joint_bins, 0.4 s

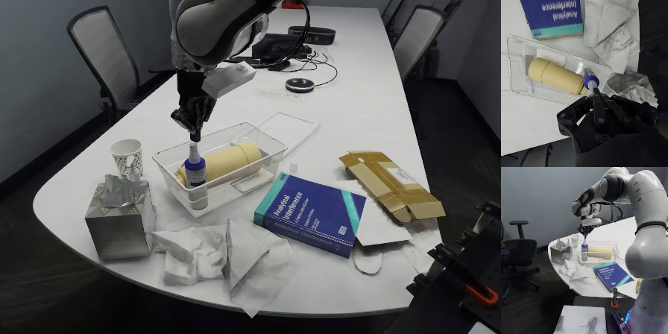R joints 15 52 6 -76 -7 133 2, 717 252 216, 7 3 -100, -33 94 0, 0. Camera 140 573 597, 62 -53 -58, -63 -77 3

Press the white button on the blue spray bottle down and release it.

129 128 126 128 129 128 127 0
